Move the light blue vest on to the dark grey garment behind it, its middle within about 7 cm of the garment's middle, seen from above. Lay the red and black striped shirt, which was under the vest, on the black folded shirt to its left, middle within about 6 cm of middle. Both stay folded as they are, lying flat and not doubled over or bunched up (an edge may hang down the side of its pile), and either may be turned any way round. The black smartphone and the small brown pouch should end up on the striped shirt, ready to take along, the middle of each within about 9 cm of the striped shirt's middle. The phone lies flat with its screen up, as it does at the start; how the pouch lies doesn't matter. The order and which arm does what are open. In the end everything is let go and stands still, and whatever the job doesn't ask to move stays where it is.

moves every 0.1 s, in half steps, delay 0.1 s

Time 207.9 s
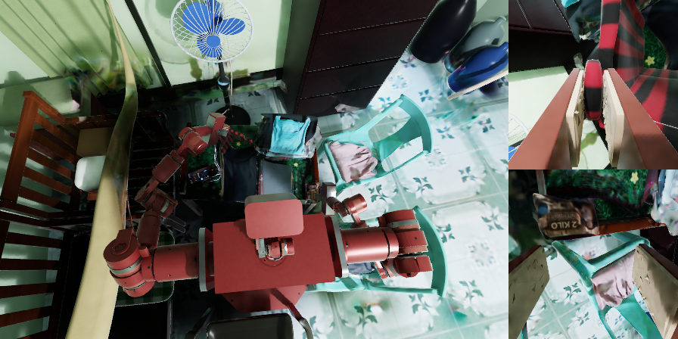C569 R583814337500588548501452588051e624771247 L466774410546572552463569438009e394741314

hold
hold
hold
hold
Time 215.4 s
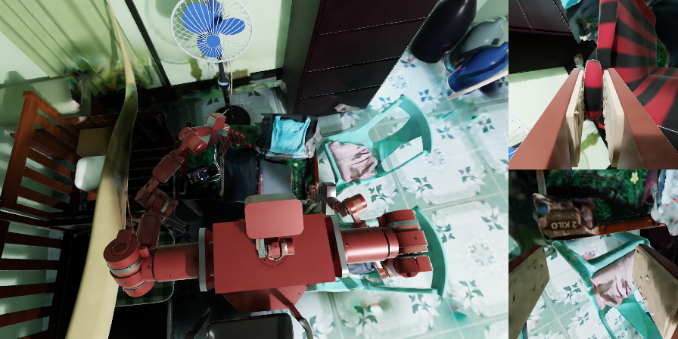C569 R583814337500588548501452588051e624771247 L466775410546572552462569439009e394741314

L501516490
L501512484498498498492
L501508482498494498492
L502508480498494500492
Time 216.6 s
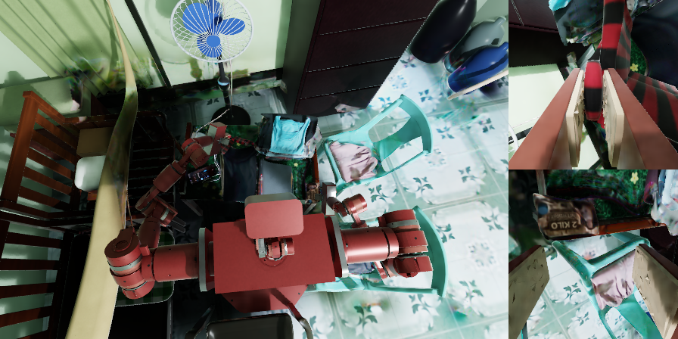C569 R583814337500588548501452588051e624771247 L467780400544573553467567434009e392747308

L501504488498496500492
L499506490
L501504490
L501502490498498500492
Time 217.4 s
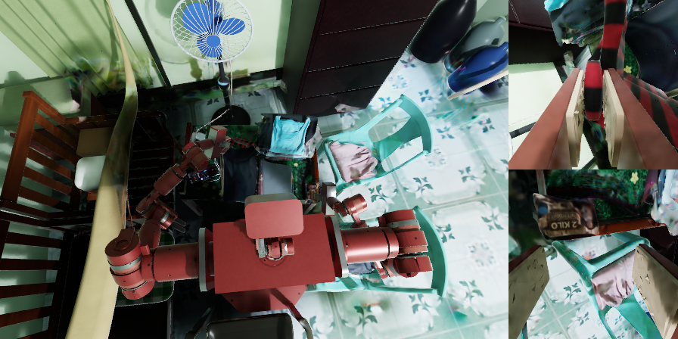C569 R583814337500588548501452588051e624771247 L467781397542574552469566432009e392749306

L500502494
L500502494
L500502496500498500492
L498502496
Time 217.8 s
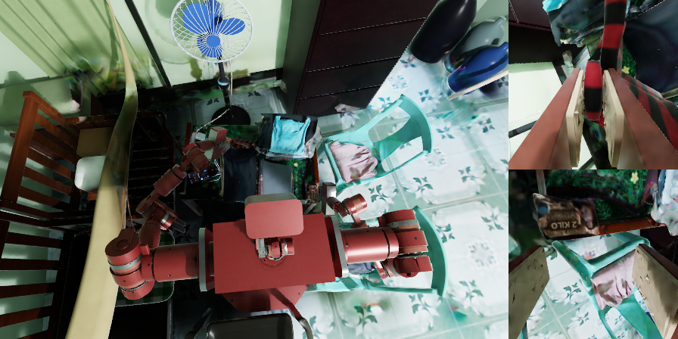C569 R583814337500588548501452588051e624771247 L467781396542574552470566431009e392750305

L500502494498498500492
L500502494
L500502496
L500502496
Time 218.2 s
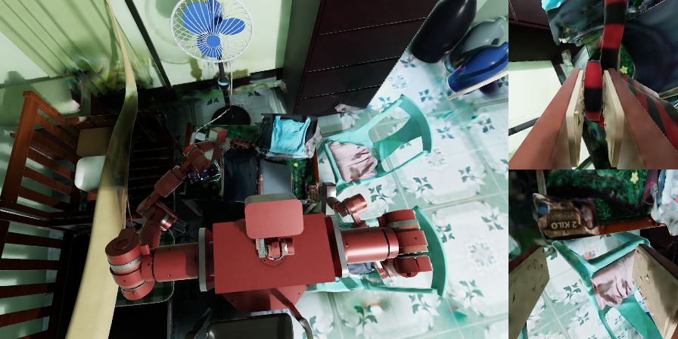C569 R583814337500588548501452588051e624771247 L467781395541574552471565430009e392750305

L498502494500498500492
L498502494
L500502496
hold
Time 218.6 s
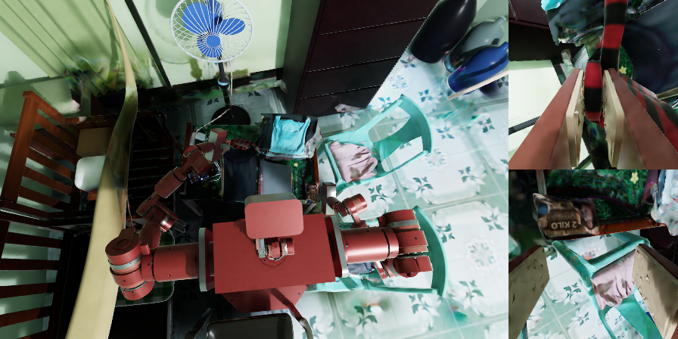C569 R583814337500588548501452588051e624771247 L467782394541574553471566430009e393751304

hold
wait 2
L498502498496488500492
L498504496494478500492
L500504496496486500492
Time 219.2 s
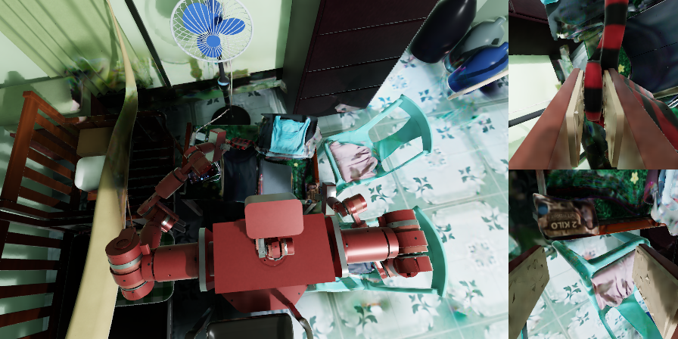C569 R583814337500588548501452588051e624771247 L466782393538575554476564427009e394751304

L500504496498488500492
L500502496496482498492
L500502496496484500492
L500502496496486500492
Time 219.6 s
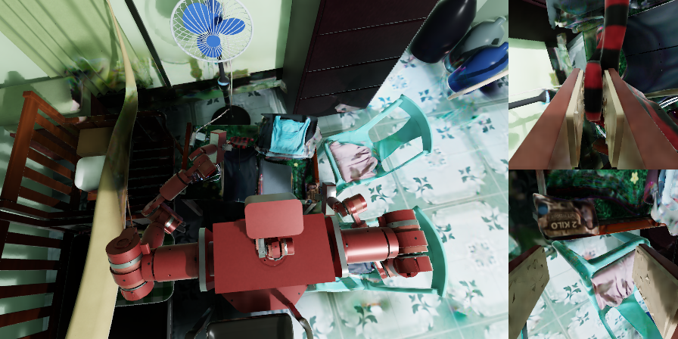C569 R583814337500588548501452588051e624771247 L467782392531576556487562423009e398753303

L500502498496484500492
L500504498496484500492
L500504496496484500492
L500502496496482500492
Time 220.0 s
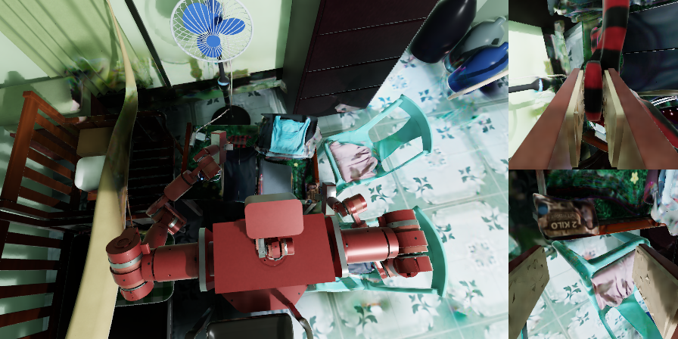C569 R583814337500588548501452588051e624771247 L466783392525578557497560420009e402754303

L500502496496484500492
L500502496496484498492
L500504496496484498492
L500504496496484500492
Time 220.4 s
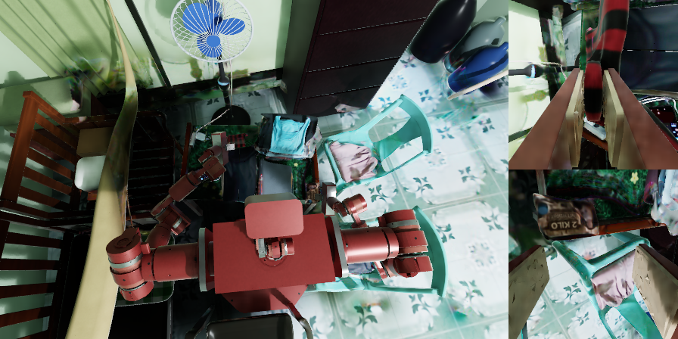C569 R583814337500588548501452588051e624771247 L466784391518580558508557418009e406755303

L500500498498492500492
hold
hold
hold
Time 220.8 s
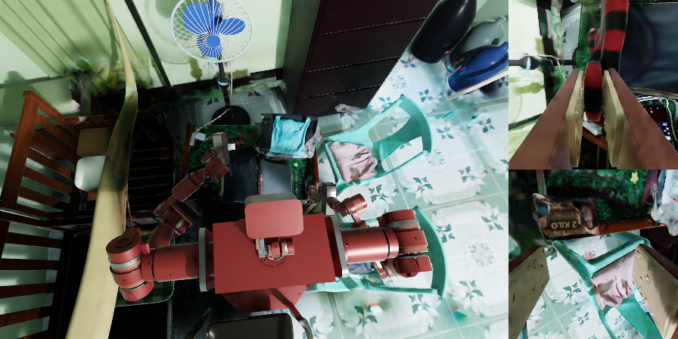C569 R583814337500588548501452588051e624771247 L466784390516580557511556418009e408755303

L504502496
L506504495500504498492
L504504494500504496492
L502502494500504496492
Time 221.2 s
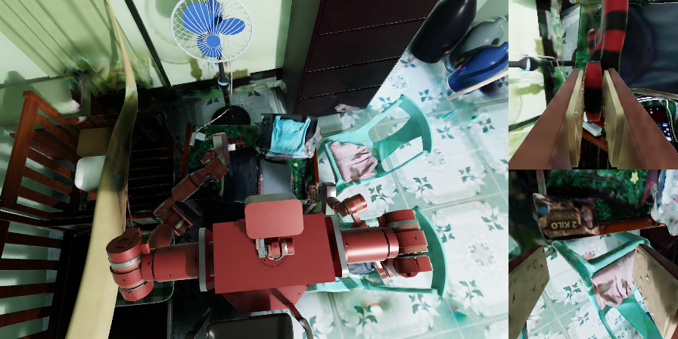C569 R583814337500588548501452588051e624771247 L467785390517580557511556418009e408755303

L505502492
L502502494500502498492
L502502496500502496492
L502502496500502498492
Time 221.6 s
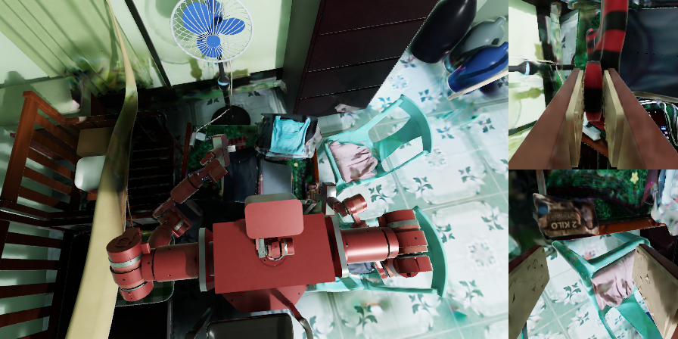C569 R583814337500588548501452588051e624771247 L467785389520580557510556418009e406756301

L502502496500504498492
L504502496
L502502496
L502502496500502498492
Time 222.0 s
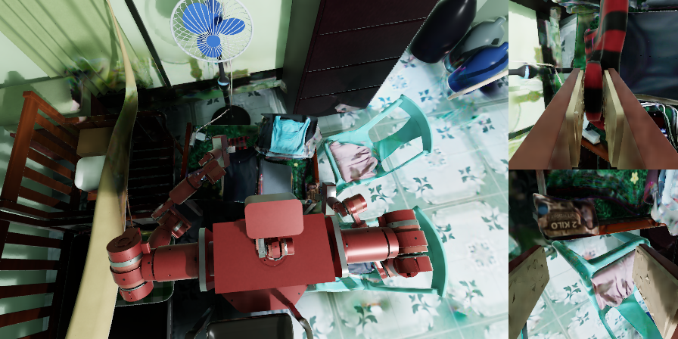C569 R583814337500588548501452588051e624771247 L468786388522579557509556418009e405757300

L502502496
L502502496500502498492
L502500496
L502502496500502498492
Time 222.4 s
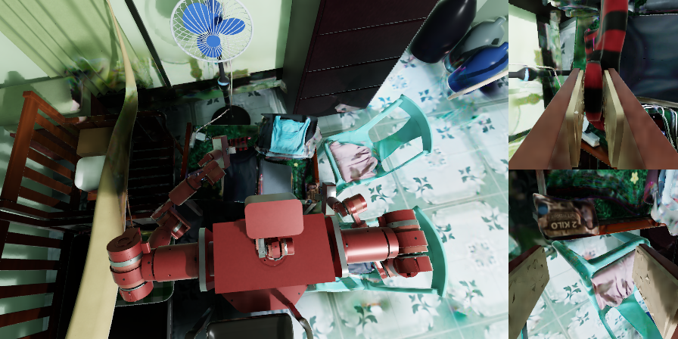C569 R583814337500588548501452588051e624771247 L469786387524579557509556418009e405757299

L502502496
L502502496500502498492
L502500496
hold
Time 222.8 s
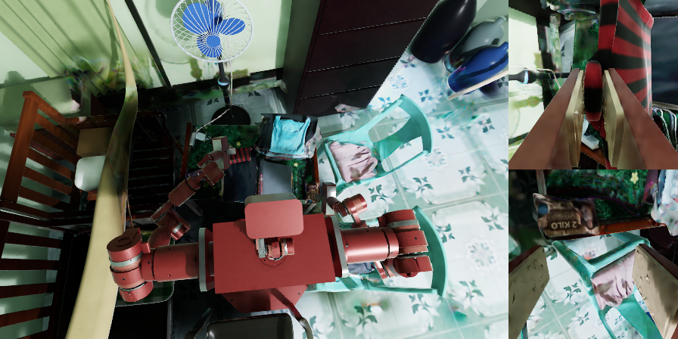C569 R583814337500588548501452588051e624771247 L469786386526579556508556418009e404758299

hold
hold
hold
L500516494e499508488
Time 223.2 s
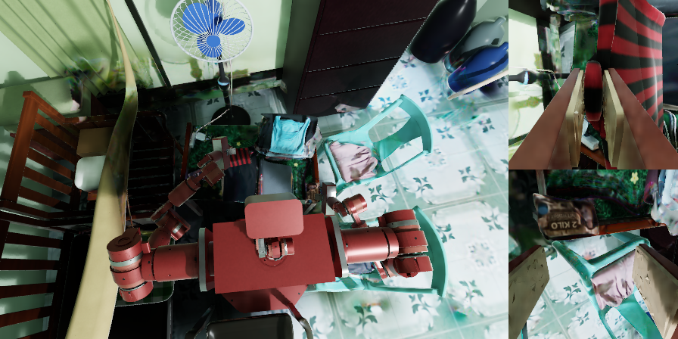C569 R583814337500588548501452588051e624771247 L469786386526579556508556418009e404759297

L502554474498500498492e503526458
L505600442492502497492e510546421
L505640410488502499492e517556389
L508660382488502499492e519554365
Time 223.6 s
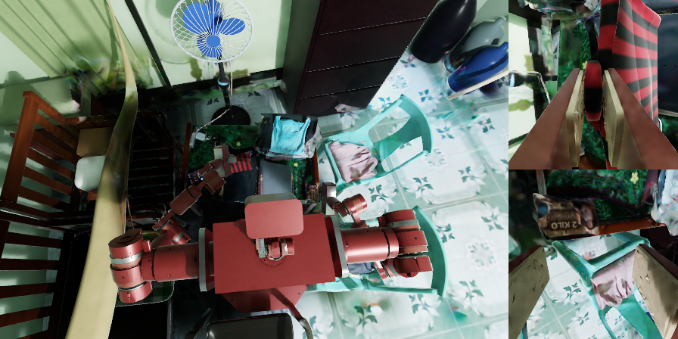C569 R583814337500588548501452588051e624771247 L470804376528580553508554416009e406765283

L508662356486502501492e520544351
L509648344486504503492e522530351
L508624348488506503492e521514365
L506592372490504503492e517504393
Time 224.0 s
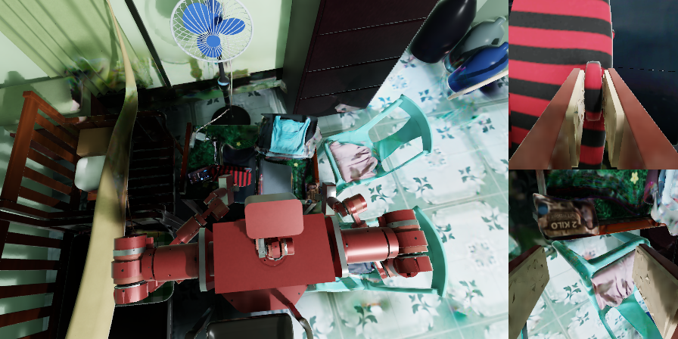C569 R583814337500588548501452588051e624771247 L472835345528585545505545411009e410773257

L505554418492504501492e511500435
L503520468e504498474
L500504494
hold
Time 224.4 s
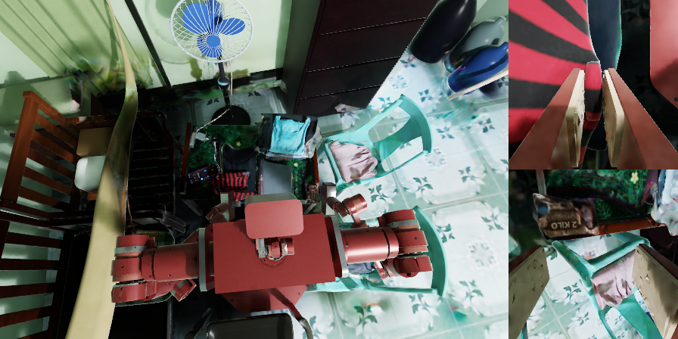C569 R583814337500588548501452588051e624771247 L473842335528587541503542409009e412773245

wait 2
L501500488498500500492
L502502476496500500492
L502504470494500500492
L502502472494498500492
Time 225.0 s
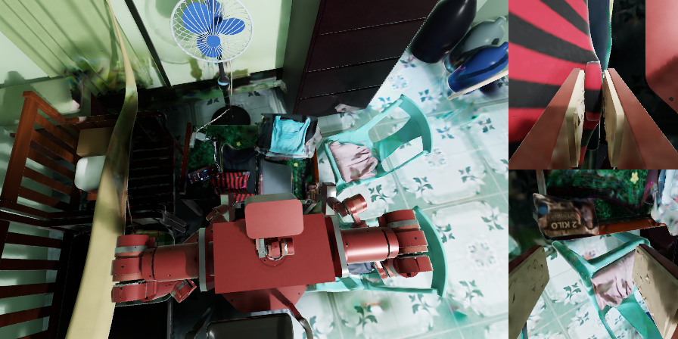C569 R583814337500588548501452588051e624771247 L473842332528587539503540409009e412773244

L504502472494498500492
L504504470494500498492
L504504472494500498492
L502504472494500500492
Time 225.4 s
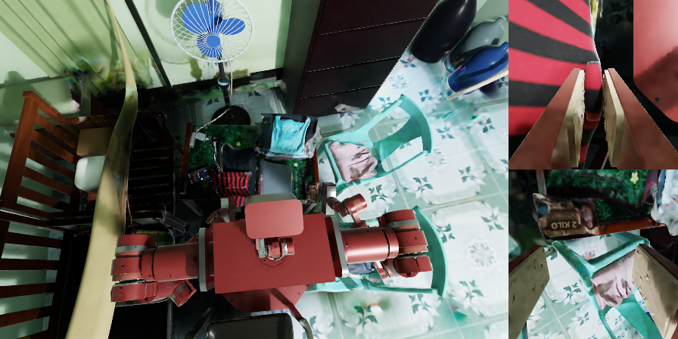C569 R583814337500588548501452588051e624771247 L473843325529589536504536407009e412772240

L502504472494500500492
L504506472494500500492
L503504484
L501504486
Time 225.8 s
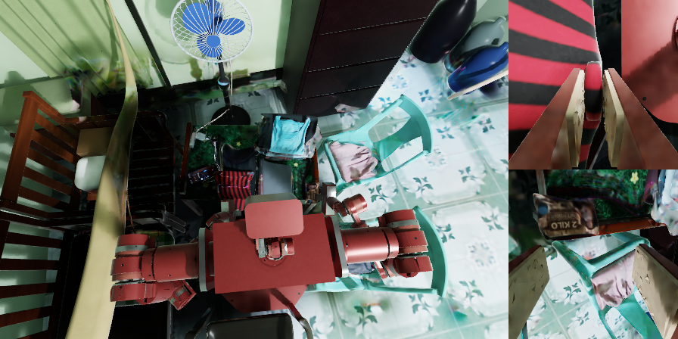C569 R583814337500588548501452588051e624771247 L474844321529590533505533406009e412772238

L501504482498500498492
L504504480
L501504484496500500492
L501506484
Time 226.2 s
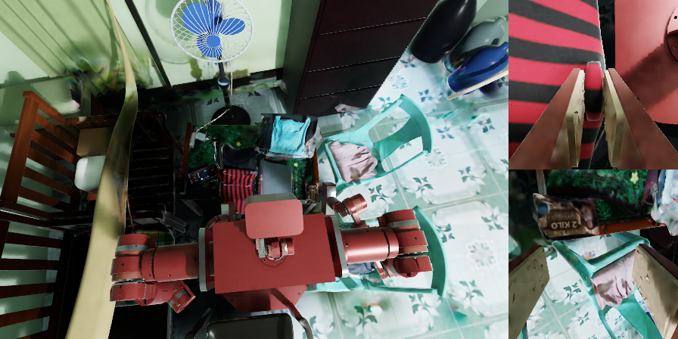C569 R583814337500588548501452588051e624771247 L474845317530590531505531405009e412772236

L503504486
L503504488498500498492
L501504490
L501504490
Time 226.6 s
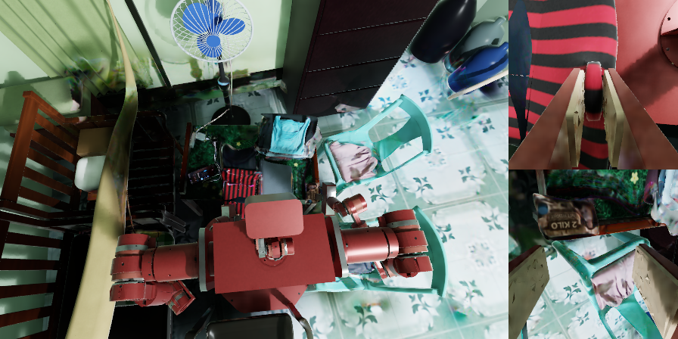C569 R583814337500588548501452588051e624771247 L475846315530591530505529405009e412772234

L501504490498502500492
L501502492
L501502492
L501502492
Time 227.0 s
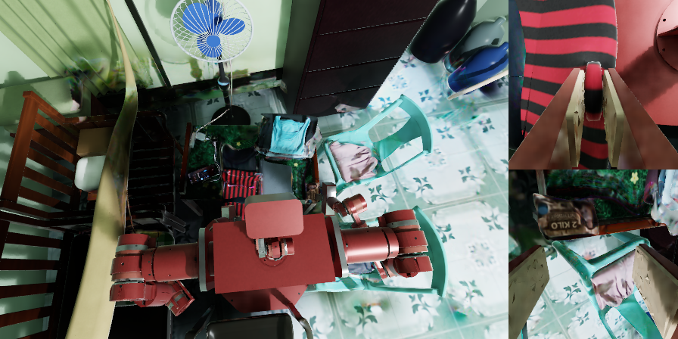C569 R583814337500588548501452588051e624771247 L475846313531591528505529404009e411771234

L500502494
L500502496498500500492
L500502496
L500502496
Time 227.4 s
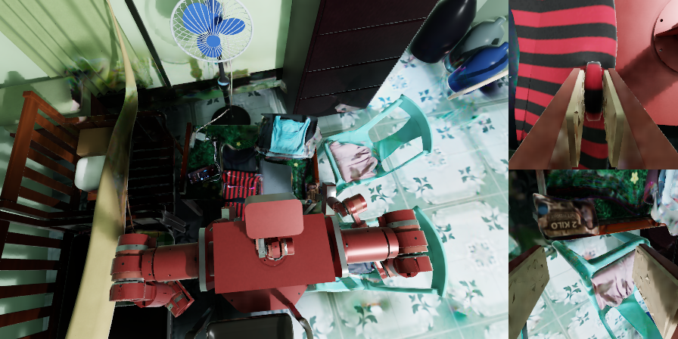C569 R583814337500588548501452588051e624771247 L475847311531591528505528404009e411771233

L500502496
L500500494
L502500494
L502502496498500500492
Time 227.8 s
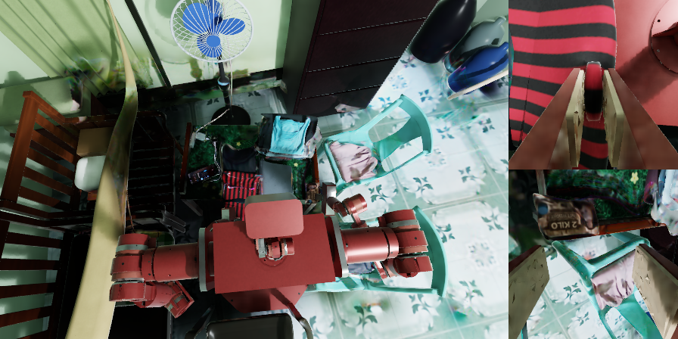C569 R583814337500588548501452588051e624771247 L475847310531591527505527404009e411771232

L500502496
L500502496
L500502496
L500502496
L500500496
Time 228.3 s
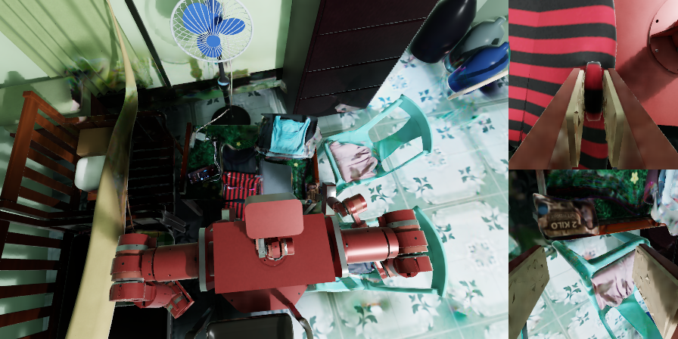C569 R583814337500588548501452588051e624771247 L475847310531591527505527404009e411771232

hold
hold
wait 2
L499500510498498498492
L498498520500496498492
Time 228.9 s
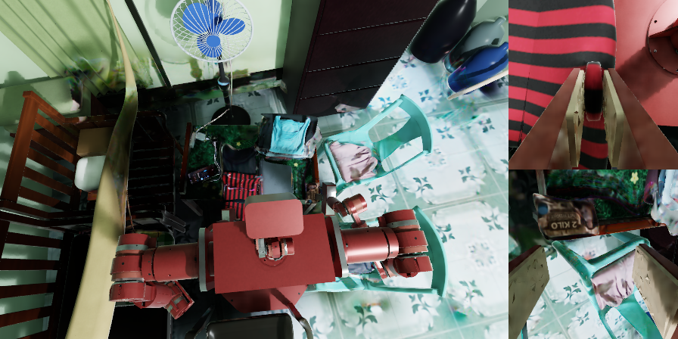C569 R583814337500588548501452588051e624771247 L476847309532591526505526404009e412771232

L500496526
L500498526500496498492
L499498518
L499498514
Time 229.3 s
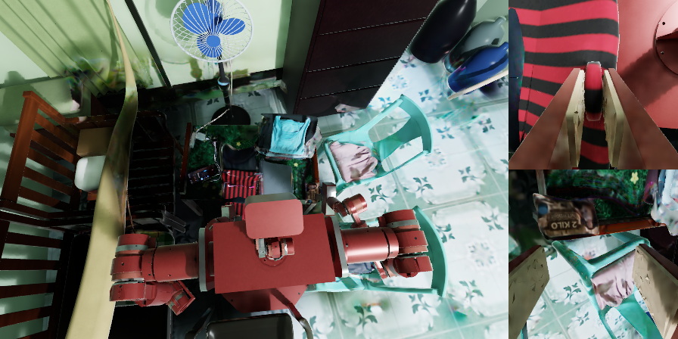C569 R583814337500588548501452588051e624771247 L475847314532591528507527404009e412772235

L499498516500498500492
L499498516
L499500516500496500492
L499500516
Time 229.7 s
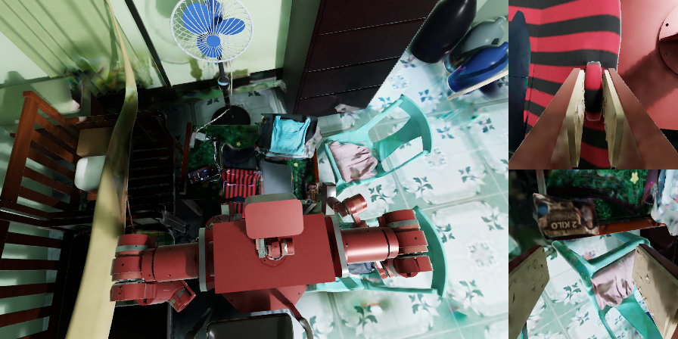C569 R583814337500588548501452588051e624771247 L475847316532591528508526404009e412772237

L499498514
L499498512
L499498512500498498492
L499498510
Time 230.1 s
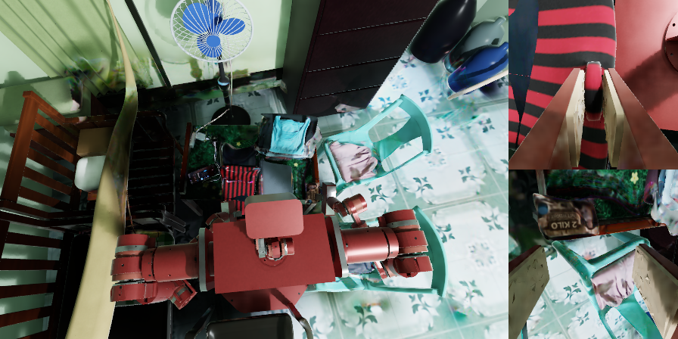C569 R583814337500588548501452588051e624771247 L475846320532590529510527404009e413772239

L499500508
L499500508502498500492
L499498510
L499498508
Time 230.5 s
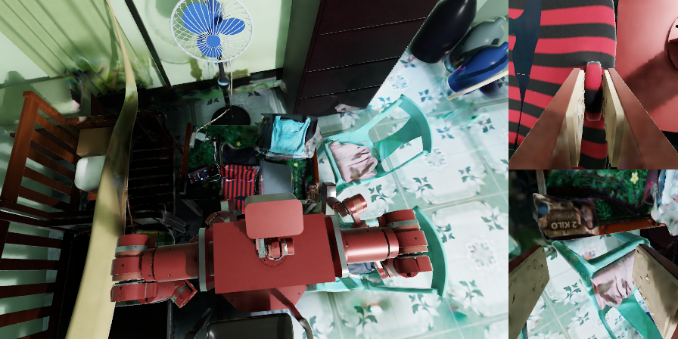C569 R583814337500588548501452588051e624771247 L475846321532590529511527404009e413772240

L500500504
L500500504
L500500506
L500500506500498500492
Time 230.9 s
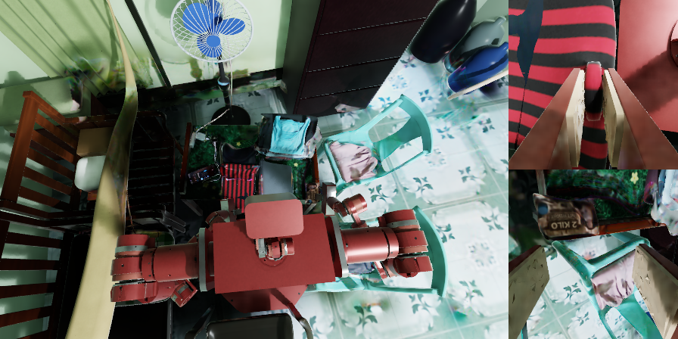C569 R583814337500588548501452588051e624771247 L475846323531590530511528405009e413773241

L500498506
L500498506e493500509
L500500506e491500509
L500500506
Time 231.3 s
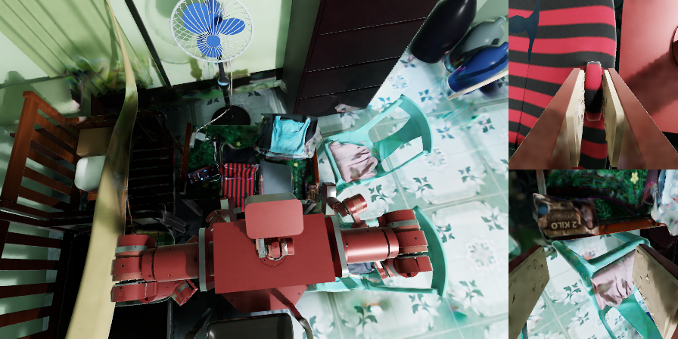C569 R583814337500588548501452588051e624771247 L475846324531590530512528405009e413773242

L500500504500498498492
L500498506
L500498506
L500500504
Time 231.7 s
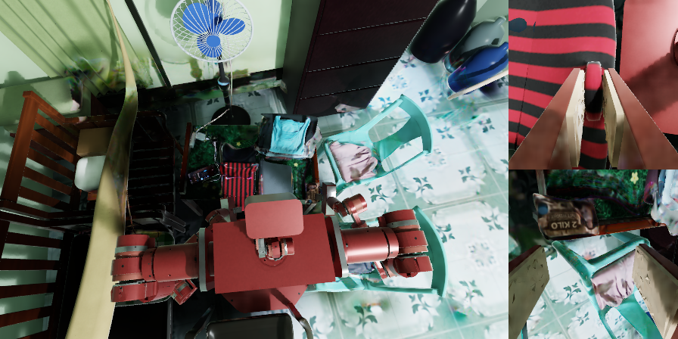C569 R583814337500588548501452588051e624771247 L475846325532590530513528405009e413773243

hold
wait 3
L499500512500498500492
L498498522500496500492
L499498516
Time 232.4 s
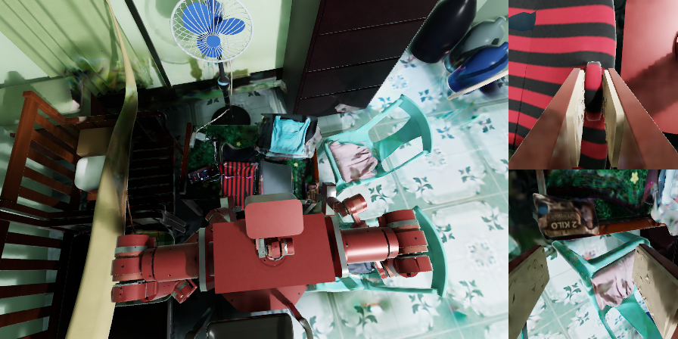C569 R583814337500588548501452588051e624771247 L474846326531590531513528405009e413773244

L499500514502498500492
L497500518502496500492
L499498516
L499498516
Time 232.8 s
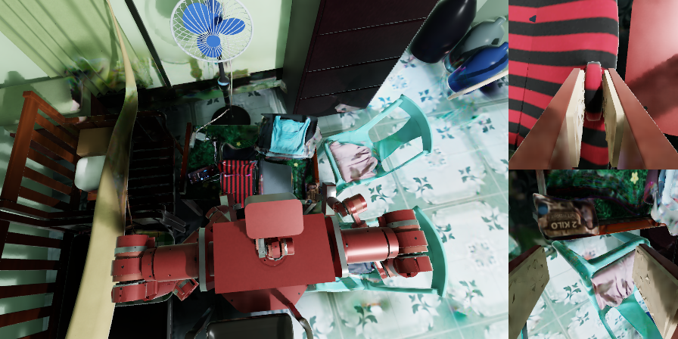C569 R583814337500588548501452588051e624771247 L474846329531590532516528405009e414773246

L499498514500498502492
L499498514
L499500512500498500492e493500513
L497500512e491500513
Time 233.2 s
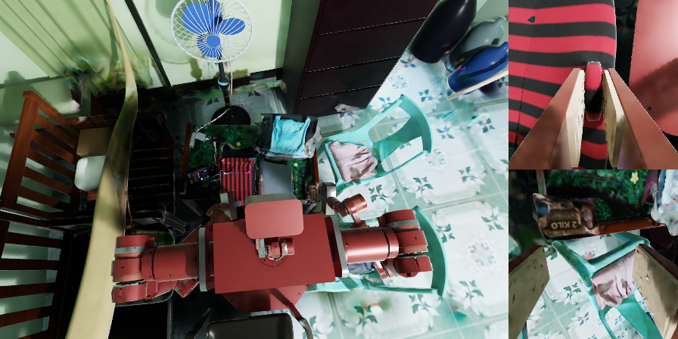C569 R583814337500588548501452588051e624771247 L474845333530590533517528406009e414773248

L497500510502498500492
L499498510
L499498510
L499500508
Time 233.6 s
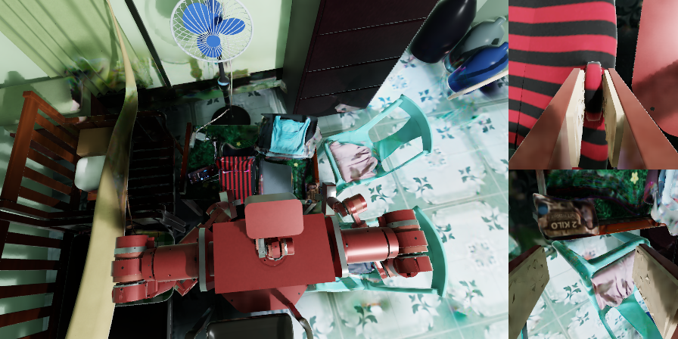C569 R583814337500588548501452588051e624771247 L473845334529590533518529406009e414773250

L500500506500498500492
L500500504
L500500506e491500509
L500500506e491500511
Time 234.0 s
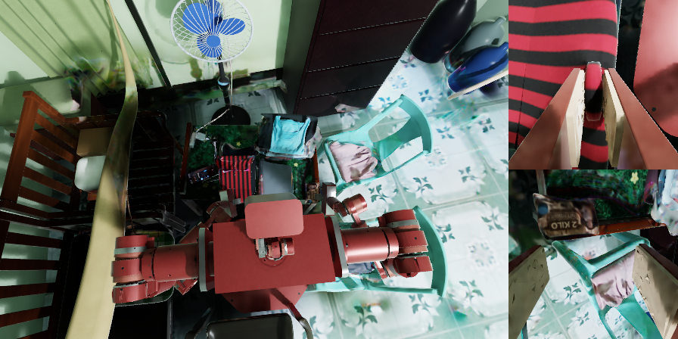C569 R583814337500588548501452588051e624771247 L473845336529590534519529406009e414773251

L500500506
L500498506500498500492
L500498504
L500500504
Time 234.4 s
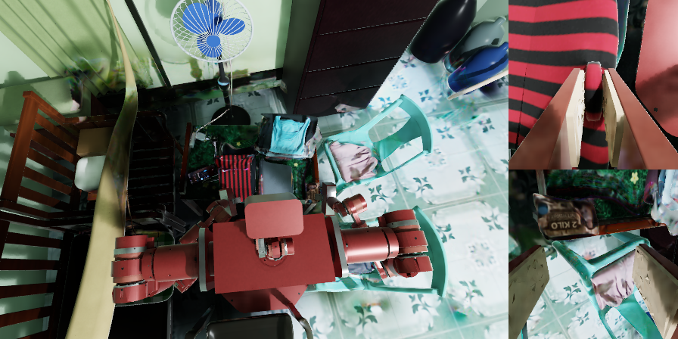C569 R583814337500588548501452588051e624771247 L473845337529590534520529406009e413773252

L500500506
L500500506
L500500506
L500500504500498500492
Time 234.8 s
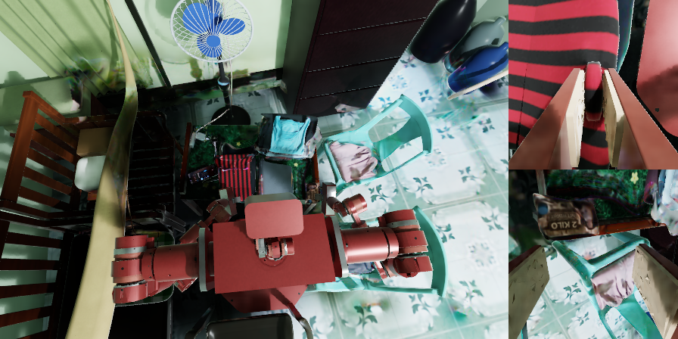C569 R583814337500588548501452588051e624771247 L473845338529590534520529406009e413773253

L500498504
Le492500505
Le492500505
hold
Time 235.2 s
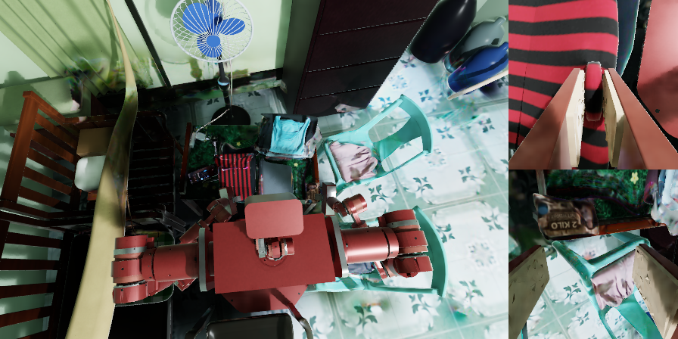C569 R583814337500588548501452588051e624771247 L473845339528590534521529407009e413773254

hold
hold
L500504500
L500506500
L500504500500500500525
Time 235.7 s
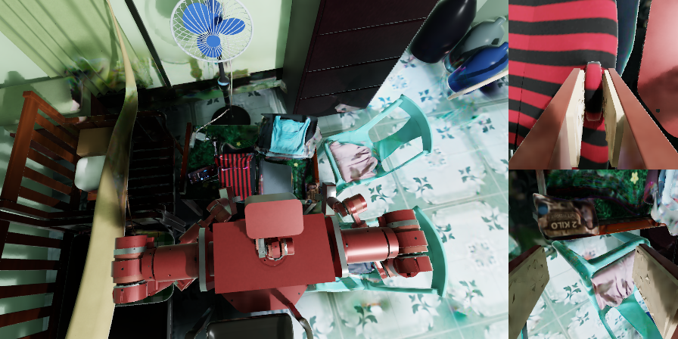C569 R583814337500588548501452588051e624771247 L473846339528590534521529407009e413773254

L500502500502500500525
L500500500502500500510
hold
hold
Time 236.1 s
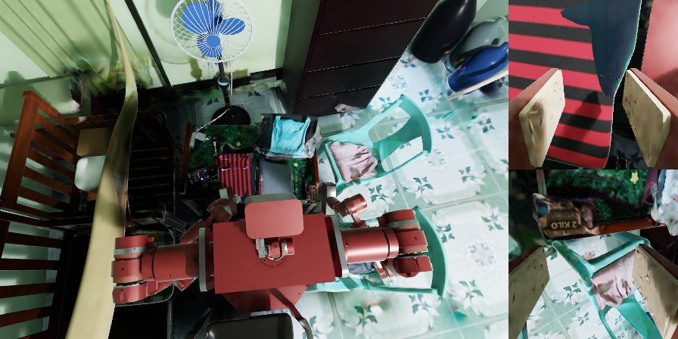C569 R583814337500588548501452588051e624771247 L473846339529589535521530407034e413773254

hold
L502490498
L500480498
L500478496
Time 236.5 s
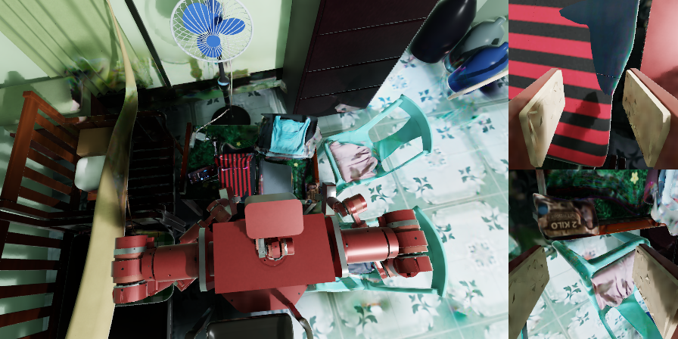C569 R583814337500588548501452588051e624771247 L473844338528589535521530407034e413773254

L500480496
L500478496
L500478496
L500478496
